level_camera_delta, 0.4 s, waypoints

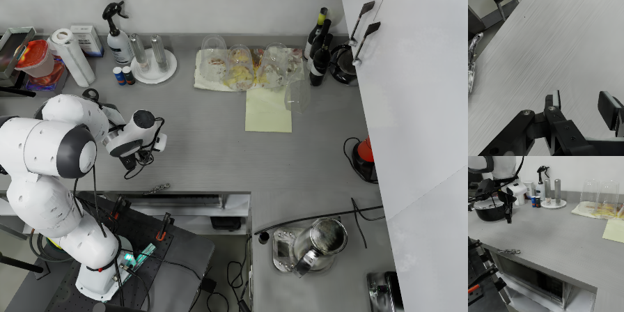R -379 1243 626, -29 95 11, -57 -26 78, 44. Camera 1360, 0 89 45, 100 0 0

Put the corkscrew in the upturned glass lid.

R571521399483534468501
